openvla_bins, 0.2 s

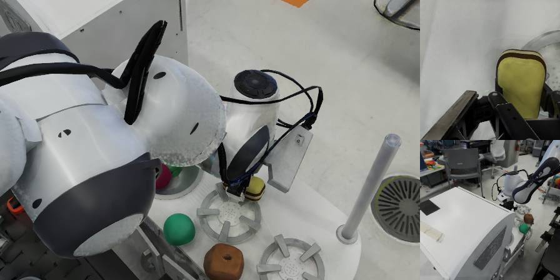R 73 97 1100, 0 54 84, -41 77 -50, 41. Camera 1017, 0 -54 -84

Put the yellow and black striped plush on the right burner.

129 123 116 128 128 128 3
